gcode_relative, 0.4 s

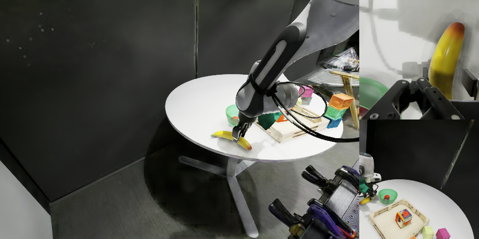R 543 -16 33, 13 1 -99, -14 99 -1, 51. Camera 198 525 542, 69 -46 -56, -57 -82 -4

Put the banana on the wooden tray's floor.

G91 G1 X0.4 Y0.8 Z-0.3 A0.0 B0.0 C0.0 S48.2
